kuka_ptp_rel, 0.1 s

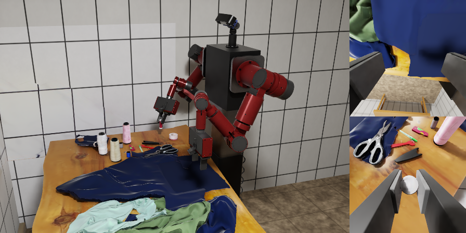R joints 120 -68 27 121 17 -83 -143, 345 -232 117, 48 33 -82, 57 -82 1, 19. L joints -114 -89 106 -116 -11 138 -23, 379 438 162, 1 0 -100, 1 -100 0, 78. Camera 945 1678 875, -32 -88 -34, -94 34 0

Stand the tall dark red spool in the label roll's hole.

R: PTP_REL {A1 -4.96, A2 -3.18, A3 1.36, A4 0.19, A5 -3.98, A6 -1.06, A7 -3.71}
R: GRIP(13.7)
